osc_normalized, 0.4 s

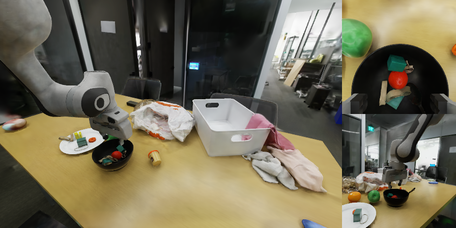R 450 94 116, 1 0 -100, -5 -100 0, 75. Camera 102 -313 477, 83 33 -45, 37 -93 0

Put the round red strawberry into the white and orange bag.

[0.014, 0.008, -0.223, 0.004, 0.003, -0.016, -0.65]
